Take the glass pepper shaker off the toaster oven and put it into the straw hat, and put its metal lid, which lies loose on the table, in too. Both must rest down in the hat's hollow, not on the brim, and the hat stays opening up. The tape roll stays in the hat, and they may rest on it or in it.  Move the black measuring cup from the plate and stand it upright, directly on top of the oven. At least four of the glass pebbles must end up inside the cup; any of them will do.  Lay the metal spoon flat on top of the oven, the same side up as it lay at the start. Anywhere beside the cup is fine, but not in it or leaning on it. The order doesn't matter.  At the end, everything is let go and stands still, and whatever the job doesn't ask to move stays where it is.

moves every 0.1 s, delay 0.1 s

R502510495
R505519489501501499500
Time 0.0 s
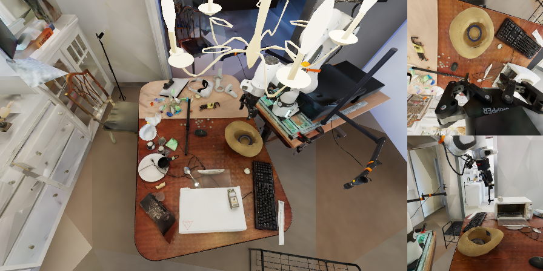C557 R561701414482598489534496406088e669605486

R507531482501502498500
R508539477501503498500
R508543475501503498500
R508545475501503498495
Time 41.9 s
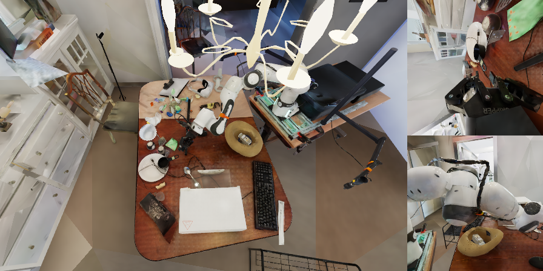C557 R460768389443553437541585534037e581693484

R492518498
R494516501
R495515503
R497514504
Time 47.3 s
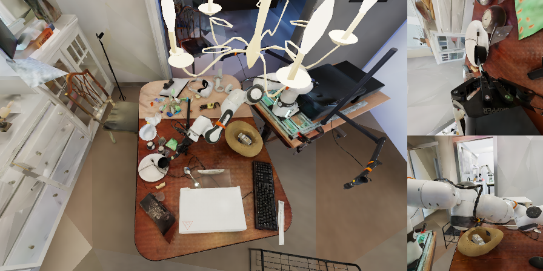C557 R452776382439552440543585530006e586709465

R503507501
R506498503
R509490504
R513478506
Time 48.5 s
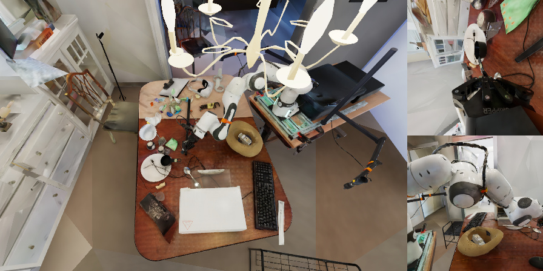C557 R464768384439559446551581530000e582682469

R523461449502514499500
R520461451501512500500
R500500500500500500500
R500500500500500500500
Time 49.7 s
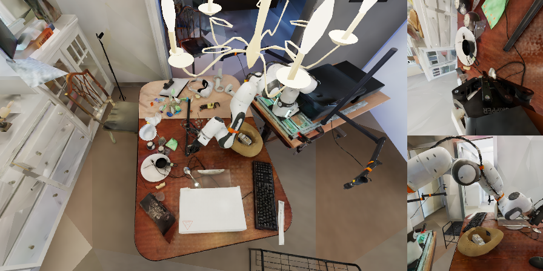C557 R471770379437566460561574527001e589672451

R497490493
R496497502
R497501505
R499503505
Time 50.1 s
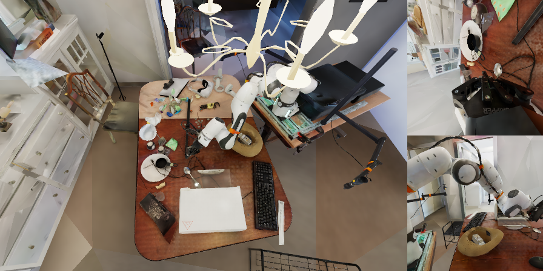C557 R471766375436564458559576527001e590671450

R499503503
R500503502
R501503500
R501503500
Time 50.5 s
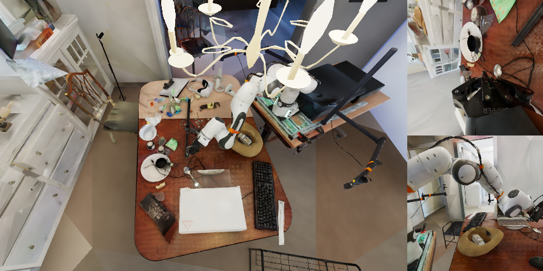C557 R470766376436564458559576527001e590671450

R501502500
R501502500
hold
hold
hold
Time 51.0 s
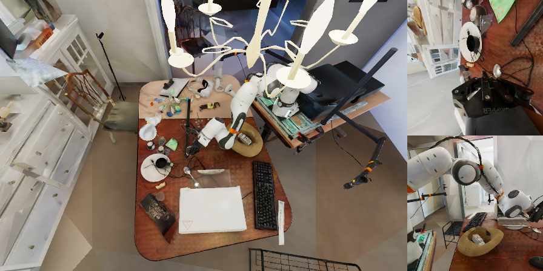C557 R470767376436565458559576527001e590672450

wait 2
R504507496501498500514
R508515492503496500500
R513525488505493499500
R516532485506492499495
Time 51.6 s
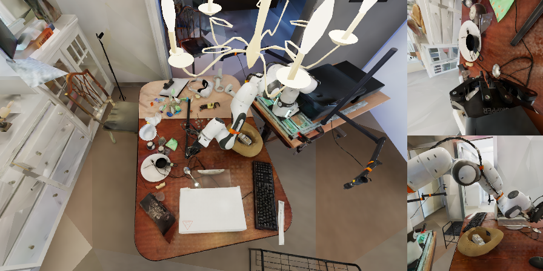C557 R472769375437565458559576529014e590673450

R516535484506491499500
R513533485506491499500
R507524488505492500500
R502521491504494500505
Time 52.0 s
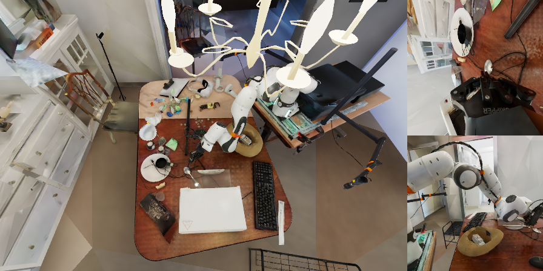C557 R478779372441568457557573537008e590677448

R499518492503496500505
R498516493502496500500
R498514493502497500500
R497513494
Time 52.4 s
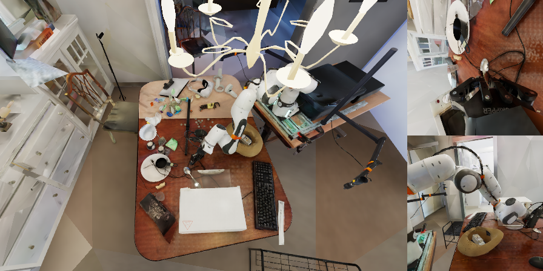C557 R479784370442569457556572541013e590681448

R496512495
R496511495
R496511496
R496511496
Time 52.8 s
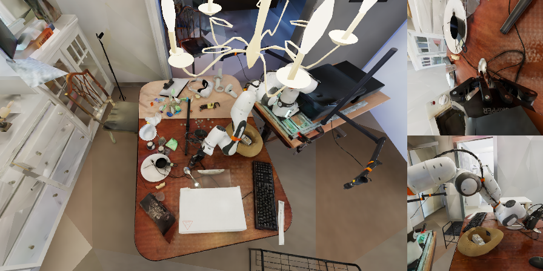C557 R479787370442569457556572541013e590684447

R496508496
R496505496
R496503496
R496501496
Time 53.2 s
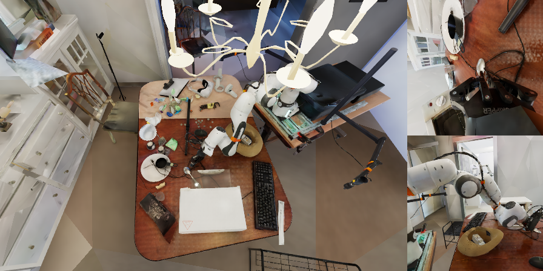C557 R479790370442569457555572541013e590686447

R496501497
R498501498
hold
hold
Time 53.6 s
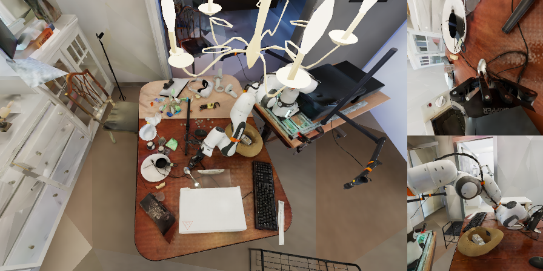C557 R478790369443570457555572543013e590687447

hold
hold
hold
hold
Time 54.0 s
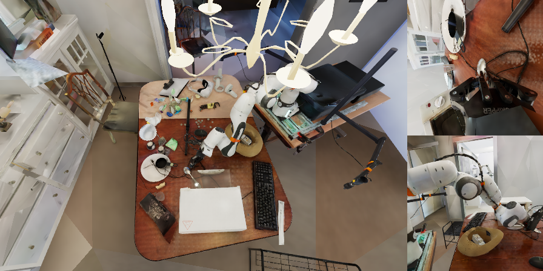C557 R478790369443570456555572543013e590688447

hold
hold
hold
R498503501
R496508500
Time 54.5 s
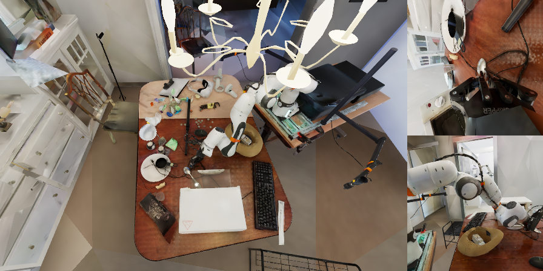C557 R478790369443570456555572543013e590688447

R493512499
R492516498
R493513498
R493512497
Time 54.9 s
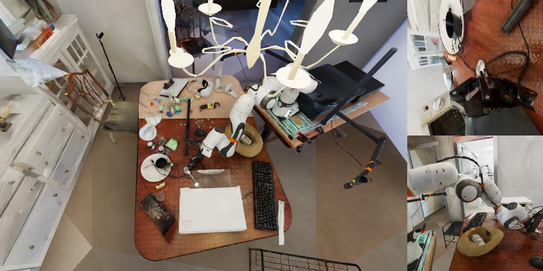C557 R477793369443570457556571543013e590691447

R493510496
R494509496
R494508495
R494507494
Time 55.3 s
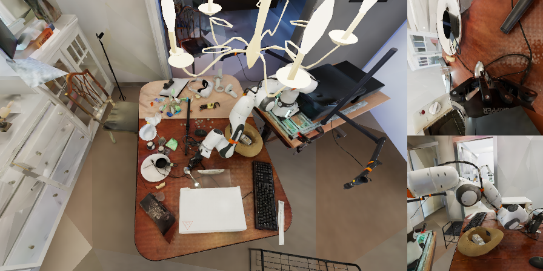C557 R476796369443570457556571543013e591696447

R494506493
R493504493
R494503494
R496502496
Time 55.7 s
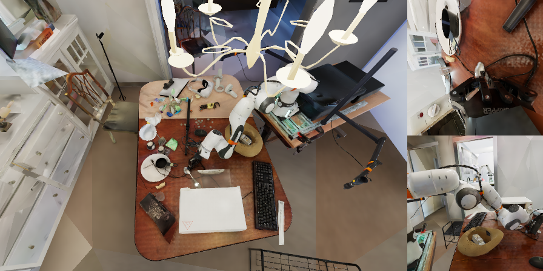C557 R474797368443570456556571542013e591700446

R498502497
R499502498
R499502498
R500502498
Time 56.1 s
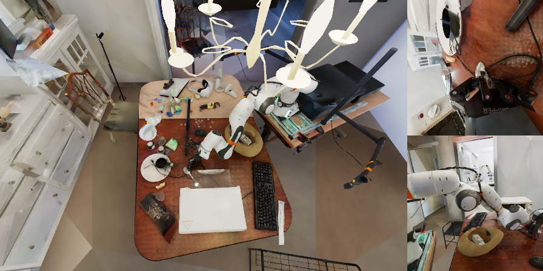C557 R474797367443570456555572542013e592701446

R500502499
hold
hold
hold
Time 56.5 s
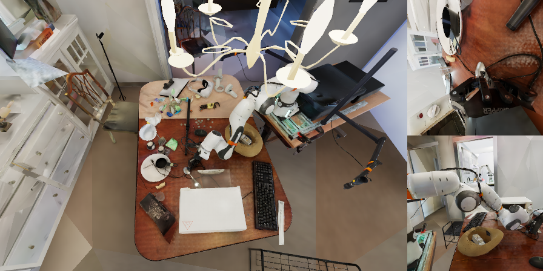C557 R474797367443569456555572543013e592702446

hold
hold
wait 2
R501502501
R501502501500500499487
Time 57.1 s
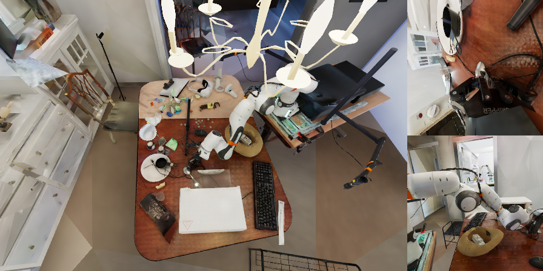C557 R474797367443569456555572543013e592702446

R501502501500500499487
R500502500500500500490
hold
R499498500
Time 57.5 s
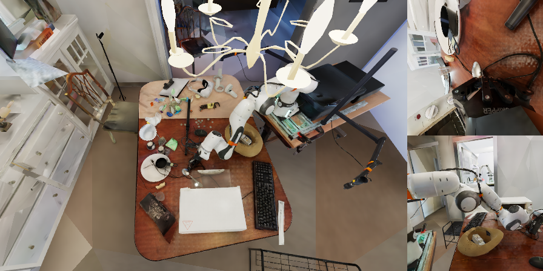C557 R474798367443570457555571543000e592703446

R499498500
R499498500
R499498500
R499498500
R499498500
R500497501
R502496502
R504495504
R506495505
R509496507
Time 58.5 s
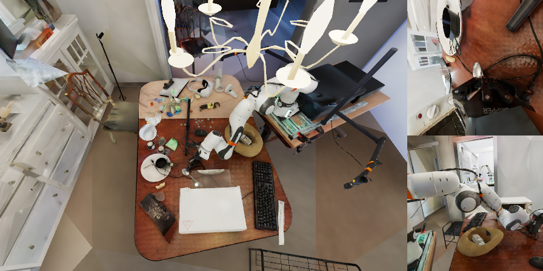C557 R473798367442569457554572543000e592703446

R511495508
R510494506
R511494506
R512494507
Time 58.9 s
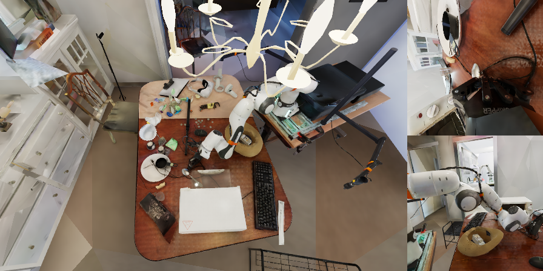C557 R474798369441568457554573542000e591701447

R512494506
R511495504
R509495503
R509495501
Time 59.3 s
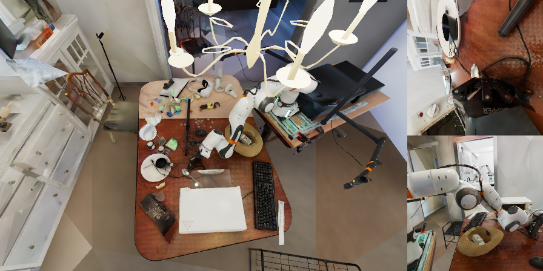C557 R475797370441569457554573542000e591699447

R508495501
R508495501
R508498501
R509502502
